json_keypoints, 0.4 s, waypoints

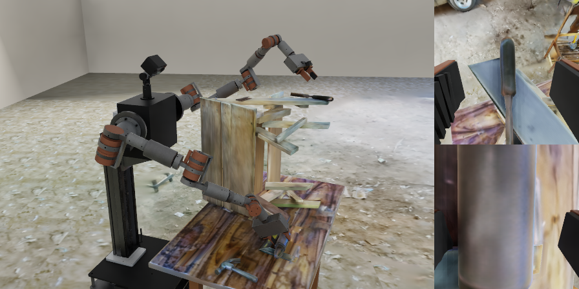R 701 -129 57, 46 33 -82, 88 -3 48, 71. L 725 335 745, 72 -31 -62, -39 -92 0, 58. Camera 946 -1676 1093, -32 88 -34, 94 34 0
{"right": {"points": [645.6, -169.1, 155.5, 661.1, -127.5, 35.0, 741.2, -130.6, 78.8]}, "left": {"points": [638.4, 371.4, 819.8, 709.7, 298.8, 745.2, 740.4, 370.4, 745.5]}}

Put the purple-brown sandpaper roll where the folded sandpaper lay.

{"right": {"points": [654.5, -161.6, 138.9, 671.3, -120.1, 19.6, 747.1, -123.0, 60.3]}, "left": {"points": [638.9, 371.1, 817.0, 710.2, 299.0, 742.1, 740.7, 370.1, 742.6]}}
